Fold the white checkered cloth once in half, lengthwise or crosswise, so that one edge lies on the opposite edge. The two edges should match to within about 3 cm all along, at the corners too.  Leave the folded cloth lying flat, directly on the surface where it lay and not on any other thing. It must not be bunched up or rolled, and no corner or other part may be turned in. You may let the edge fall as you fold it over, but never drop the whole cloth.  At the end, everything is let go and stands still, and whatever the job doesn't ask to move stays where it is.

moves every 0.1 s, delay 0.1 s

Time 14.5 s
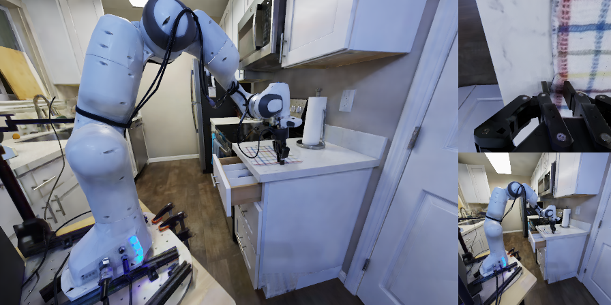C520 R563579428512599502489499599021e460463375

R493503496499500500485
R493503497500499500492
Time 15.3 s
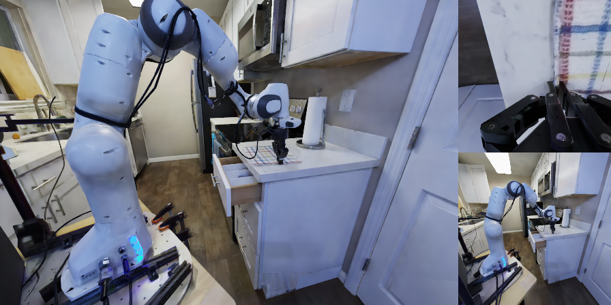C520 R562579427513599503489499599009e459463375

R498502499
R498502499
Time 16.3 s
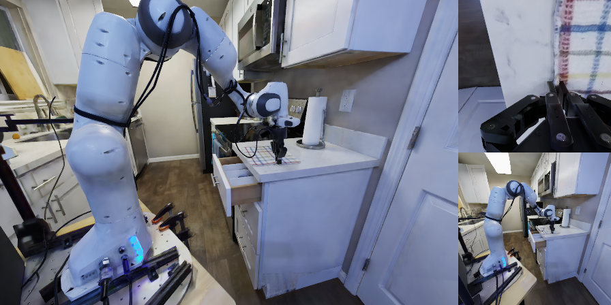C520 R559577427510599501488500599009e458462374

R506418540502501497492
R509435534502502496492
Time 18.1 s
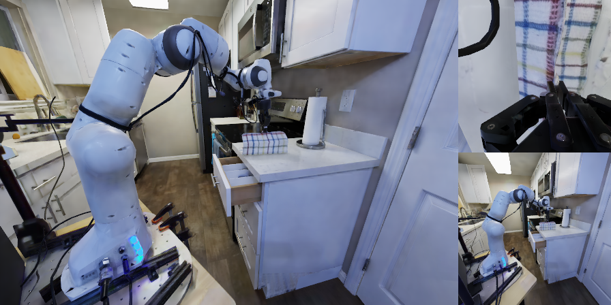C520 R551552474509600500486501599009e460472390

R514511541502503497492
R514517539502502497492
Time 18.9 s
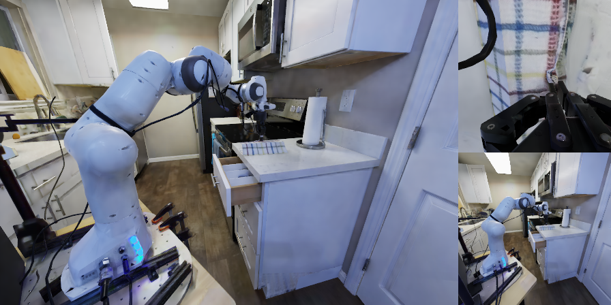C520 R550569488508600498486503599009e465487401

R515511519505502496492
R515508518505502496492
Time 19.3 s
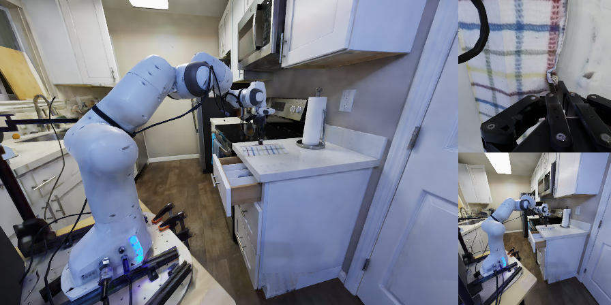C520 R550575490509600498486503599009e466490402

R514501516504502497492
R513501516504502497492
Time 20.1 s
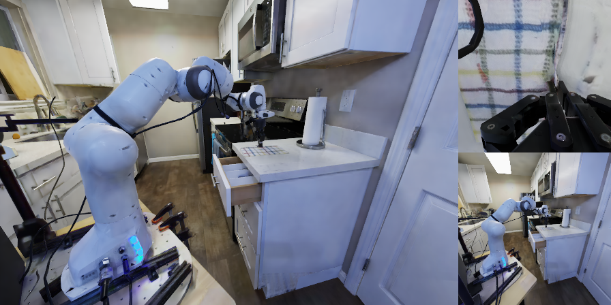C520 R550578492509600498486503599009e466492404

R512496511504502497492
R509497507503502498492
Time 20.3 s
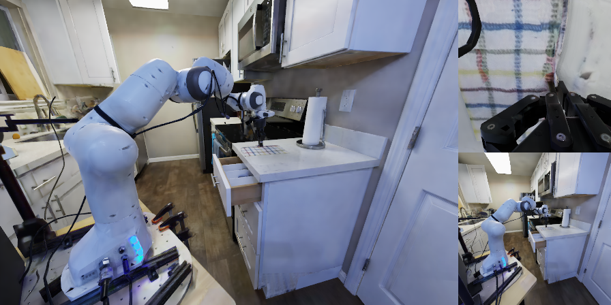C520 R551578493511599500487502599009e466493404

R506498503
R503498501
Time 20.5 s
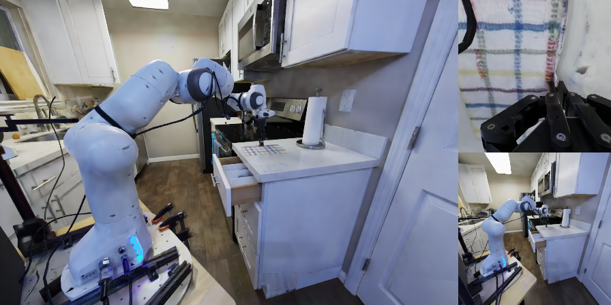C520 R553577495512599501488500599009e467494404

hold
hold
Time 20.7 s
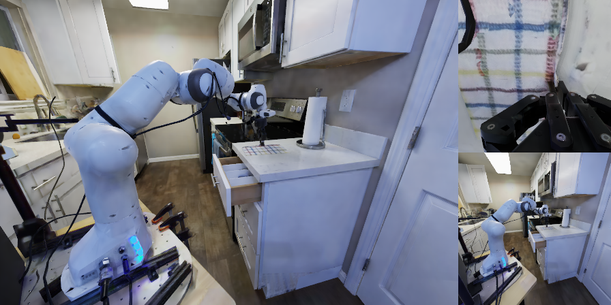C520 R554577495512599502489500599009e467494404

hold
R498500499
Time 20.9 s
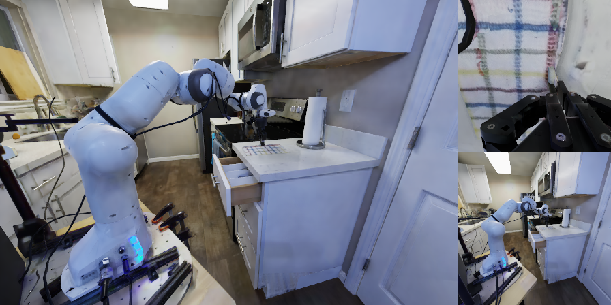C520 R554577495512599502489499599009e467495404

R498500499
R498500499
R499500498
R499500498
R499500498
R499500498
R499500498
R499499498499500500540
R499498498499500500540
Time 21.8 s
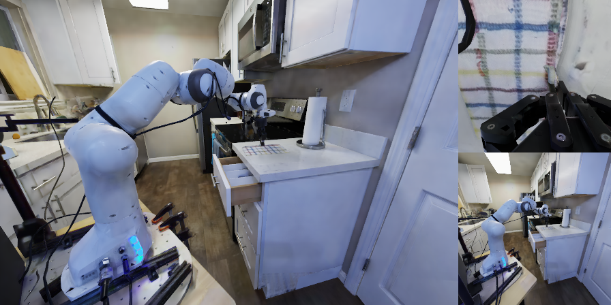C520 R554577495512599502489499599010e467495404

R498487498499500500540
R498476498500500501540
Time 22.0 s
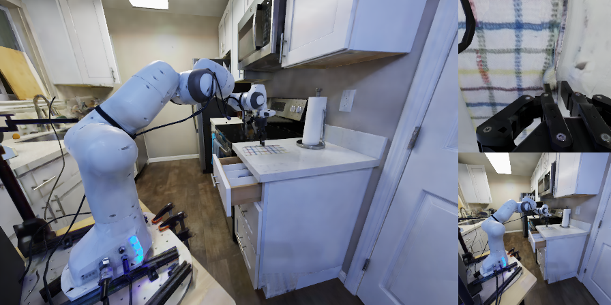C520 R554577495512599502489500599024e467495404

R494455495500500501540
R492437491500500501540
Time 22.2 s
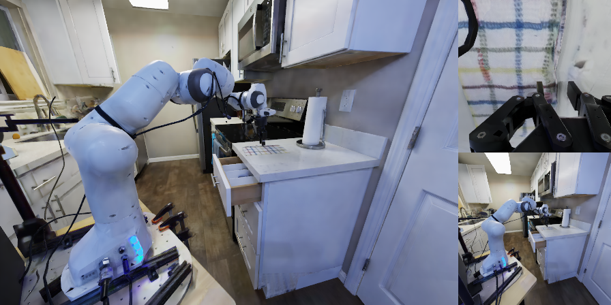C520 R554575495512599502489500599041e467494404

R486432486500499501540
R482435481499499501534
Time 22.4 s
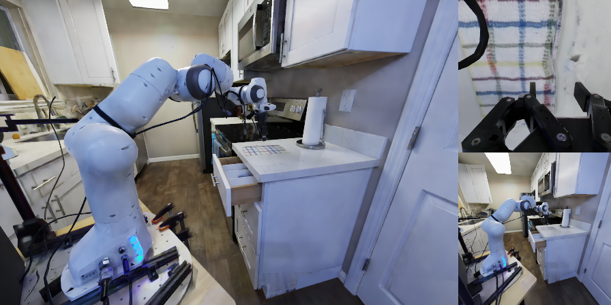C520 R553566494512599502489499599059e466491402

R484457483499499501525
R487479487499499501516
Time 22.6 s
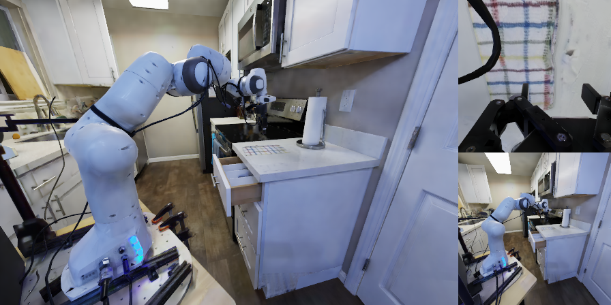C520 R552556493513599503490499599076e465486401

R490496491499499501507
R492503493
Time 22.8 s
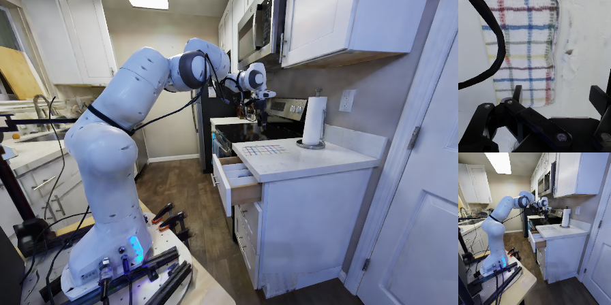C520 R551552491513599503490499599088e463483399

R494503495
R496500497
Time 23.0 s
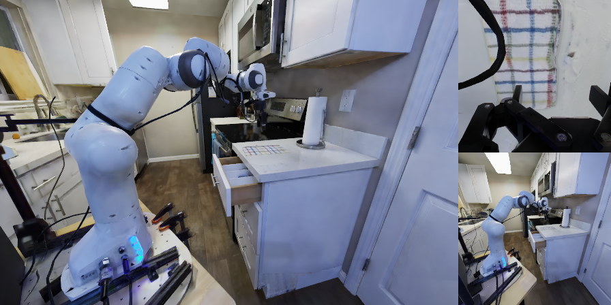C520 R550553490512599502490499599088e463483399

R497498499
R498497500
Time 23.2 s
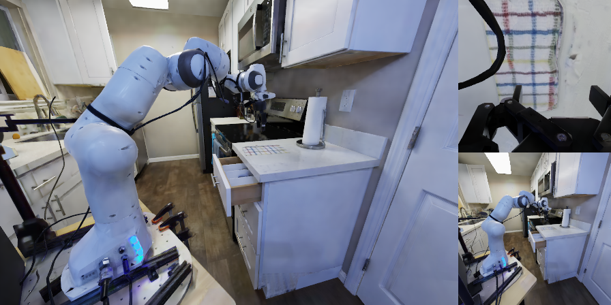C520 R549553490511599501490500599088e463482399

R499498501
hold
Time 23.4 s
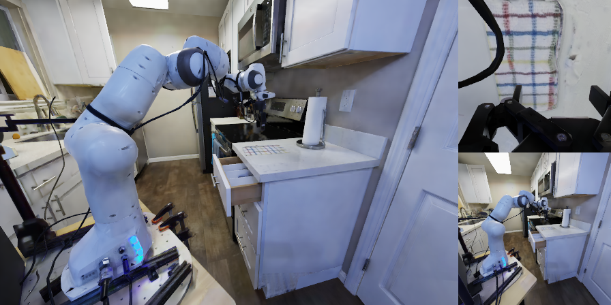C520 R549553490511599502490500599088e462481398

hold
R502501500
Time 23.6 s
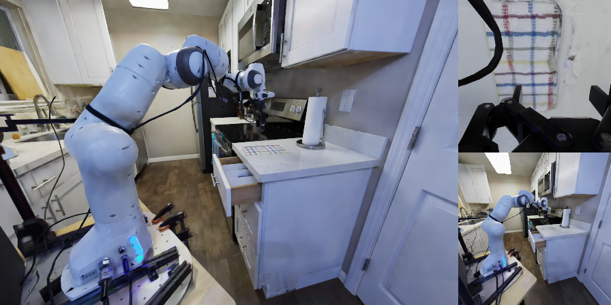C520 R549552490512599502489499599088e462481398

R502501500
R502500500
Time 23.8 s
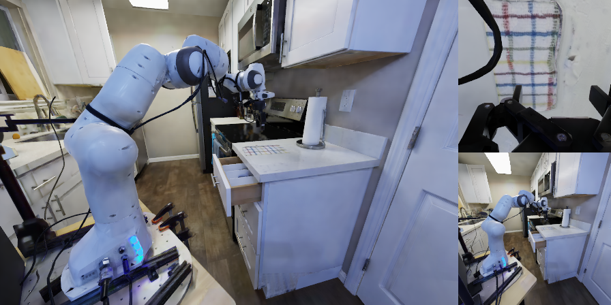C520 R549553490512599502489499599088e462481398

R502500500
hold
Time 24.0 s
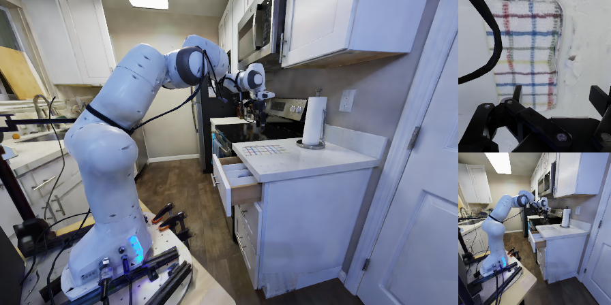C520 R549553490512599502489499599088e462481398

hold
hold
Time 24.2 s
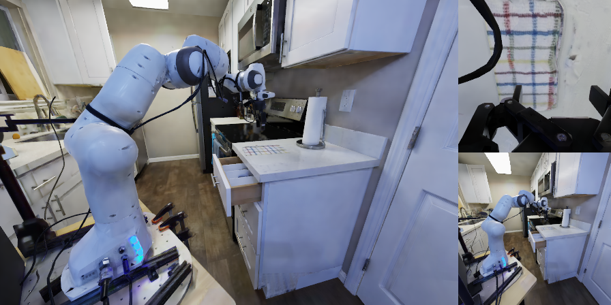C520 R549553490512599502489500599088e462481398

hold
hold
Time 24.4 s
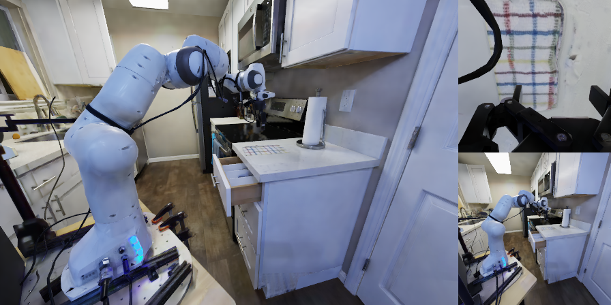C520 R549553490512599502489500599088e462481398

hold
hold
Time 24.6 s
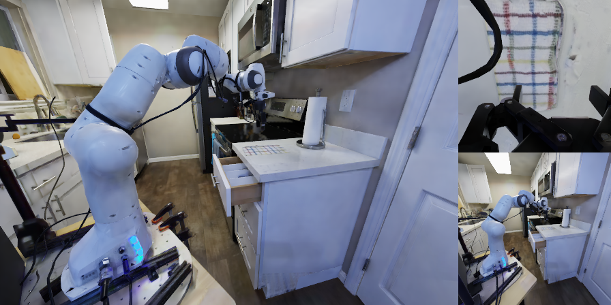C520 R549553490512599502489500599088e462481398

hold
hold
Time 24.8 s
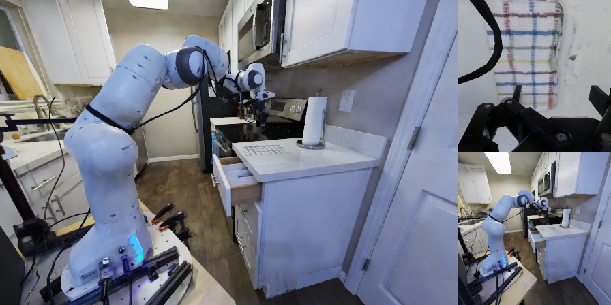C520 R549553490512599502489500599088e462481398

hold
hold
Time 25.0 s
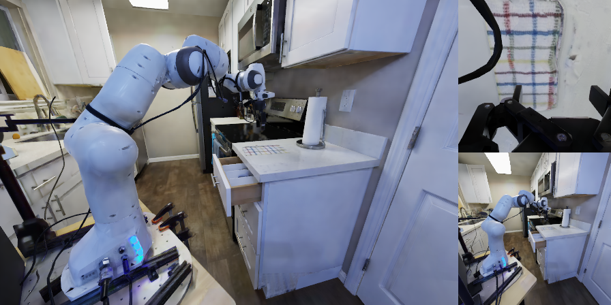C520 R549553490512599502489500599088e462481398

hold
hold
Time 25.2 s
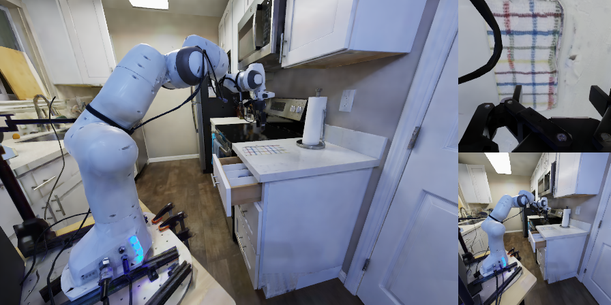C520 R549553490512599502489500599088e462481398

done
